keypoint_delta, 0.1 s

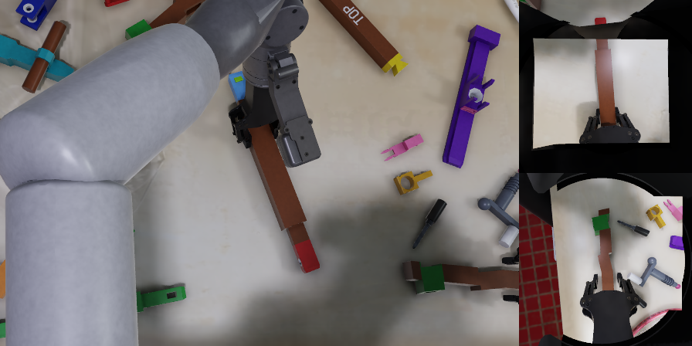R 536 825 56, -50 86 4, 8 0 100, 48. L 155 829 259, 13 94 -31, -93 0 -37, 34. Camera 848, 18 96 23, 98 -18 0

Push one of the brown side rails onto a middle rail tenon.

R500504500503501532497501465 L500500500511500504489500495
